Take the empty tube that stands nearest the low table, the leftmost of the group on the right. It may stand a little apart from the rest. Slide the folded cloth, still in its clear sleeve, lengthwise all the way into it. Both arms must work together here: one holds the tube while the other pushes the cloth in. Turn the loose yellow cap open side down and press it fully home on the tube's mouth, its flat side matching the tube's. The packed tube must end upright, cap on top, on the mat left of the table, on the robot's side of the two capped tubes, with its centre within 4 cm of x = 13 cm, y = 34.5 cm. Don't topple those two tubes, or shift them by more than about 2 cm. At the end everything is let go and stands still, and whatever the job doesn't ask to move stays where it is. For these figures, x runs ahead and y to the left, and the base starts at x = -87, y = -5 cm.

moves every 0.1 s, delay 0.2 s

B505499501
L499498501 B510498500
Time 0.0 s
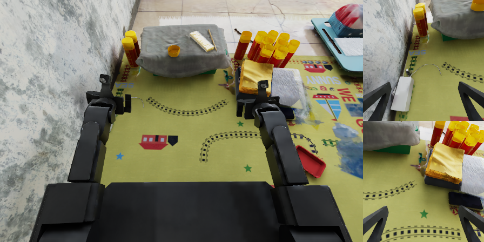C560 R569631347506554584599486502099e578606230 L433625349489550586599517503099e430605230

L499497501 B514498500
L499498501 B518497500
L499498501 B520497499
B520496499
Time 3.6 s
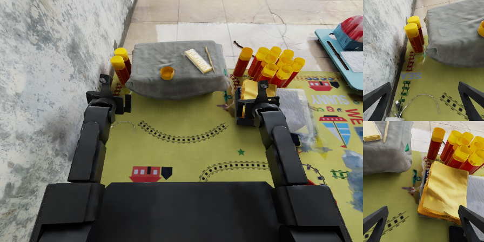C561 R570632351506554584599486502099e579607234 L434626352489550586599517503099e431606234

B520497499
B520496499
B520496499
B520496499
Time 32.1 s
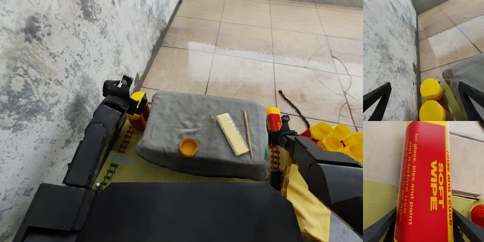C560 R621689338518581556598484491065e598594259 L455618353514535593589537472099e424605234

R501478498
R500467500503500500490
R500458505504500500490
R501461510506499499490
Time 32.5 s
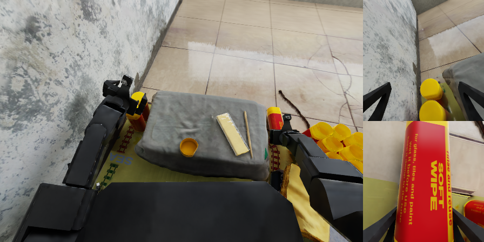C560 R620684336518583553598484491065e598597251 L455618353514535593589537472099e424605234

R502461508505499499490
R502461502
R502460501503500499490
R501459502504500499490 L503497499499502498500
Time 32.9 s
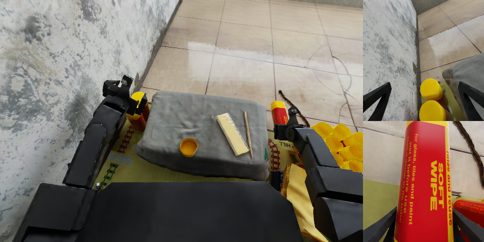C560 R620671337518582555598484491065e598600241 L455618353514535593589537472099e424605234

R500457503504500500490 L505496498498503496500
R501459502503500500490 L504494498499503497500
R502458501 L506490497499504495500
R501457501 L508487496499505493500
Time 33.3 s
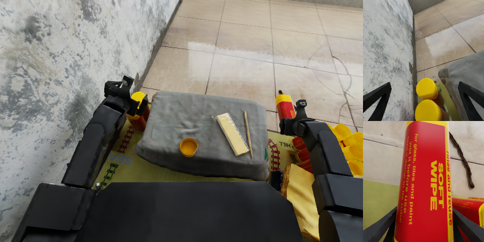C560 R620657337518581555598484490065e599600235 L457618352519537591589533468099e424604234

R500459501503499499490 L507486497499505494500
R496460500504498500490 L509485497498507493500
R491460498504498502490 L512482497498508491500
R492468498504498502490 L507482499500505493500
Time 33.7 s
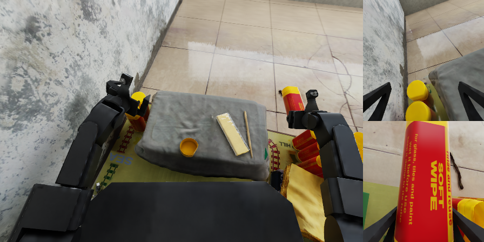C560 R619642337517581556598485491065e600600232 L462616349532539586588521458099e422604234

R485472499506496503490 L508483498499506493500
R476475496507494505490 L513484495497508491500
R478481495506495505490 L508484499499505494500
R473485495506495506490 L508484499500505493500
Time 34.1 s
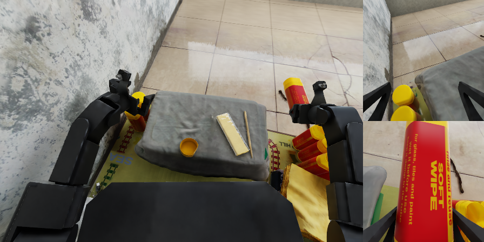C560 R613631337510578562599490496065e600600229 L467612347546538580585507448099e421603235

R465486496508493508490 L511484497498507491500
R460489494508493509490 L508486498498507493500
R461490493507493509490 L507486499498506493500
R461487494508492510490 L509488498497506492500
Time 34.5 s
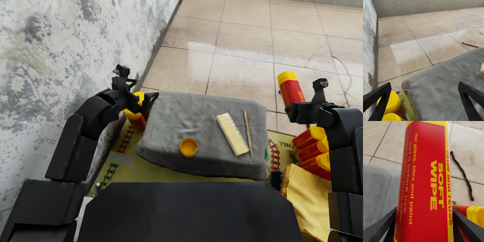C560 R602626335498573569600499504065e599601225 L472606345558534574580496440099e420602237

R463487495508493509490 L509490498497506493500
R463488494507493508490 L509492498497506493500
R460488494508492510490 L510491498497507492500
R462488494508493509490 L510493498496507493500
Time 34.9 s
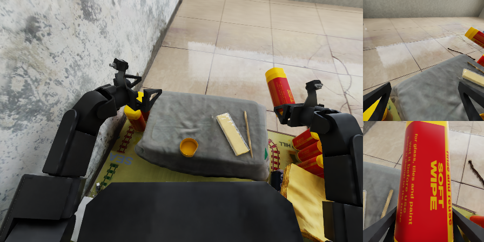C560 R587621333480563575598511517065e594603220 L477601343570529566571483432099e419601240

R460490493506493509490 L510493498496507493500
R457488493507492510490 L512492496496507492500
R460488494508492509490 L511495496496506493500
R461489493507492509490 L513494496497507493500
